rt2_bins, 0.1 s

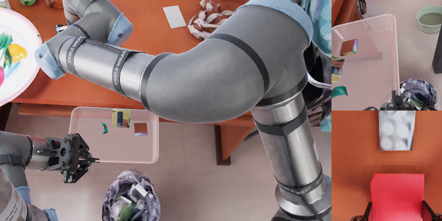R 658 128 39, 25 7 -96, -30 95 -1, 66. L 286 79 -15, 14 -66 -74, -97 4 -22, 3. Camera -8 3 869, 45 -13 -88, -5 -99 12

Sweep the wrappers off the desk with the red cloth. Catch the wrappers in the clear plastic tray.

0 126 128 123 128 128 128 178 128 128 128 126 128 128 255
